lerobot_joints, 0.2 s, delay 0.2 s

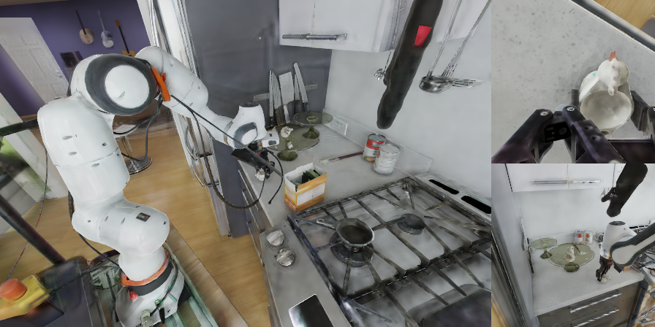R joints 30 6 -24 -134 4 148 -1, 548 57 25, 13 1 -99, -6 100 0, 48. Camera 50 -480 589, 50 66 -56, 75 -65 -10
{"j1.pos": 30.3, "j2.pos": 5.6, "j3.pos": -24.1, "j4.pos": -133.6, "j5.pos": 4.2, "j6.pos": 147.9, "j7.pos": -1.1, "grip.pos": 56}

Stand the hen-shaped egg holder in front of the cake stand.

{"j1.pos": 30.3, "j2.pos": 5.8, "j3.pos": -24.1, "j4.pos": -133.7, "j5.pos": 4.3, "j6.pos": 148.4, "j7.pos": -1.1, "grip.pos": 16}
